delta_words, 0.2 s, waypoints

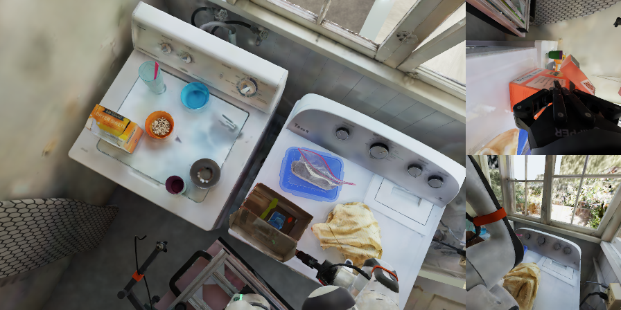R 206 1240 -94, -80 31 52, -27 -95 15, 0. Camera 1375, 0 98 20, 100 0 0

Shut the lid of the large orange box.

R left 13 down 3 away 3 tipnear 2 cw 1 tipright 1
